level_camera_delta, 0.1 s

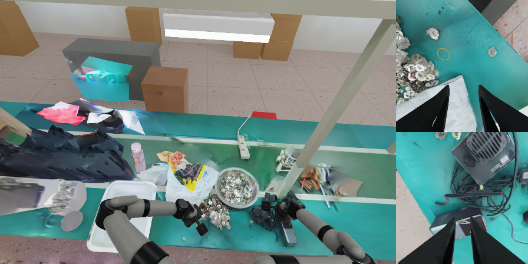R 455 1056 414, 0 100 0, 31 0 95, 20. L -4 1069 401, -1 100 1, -80 0 -60, 40. Camera 1170, 2 71 70, 100 -3 0

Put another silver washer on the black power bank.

R526502503500500499489 L542511490499501498501
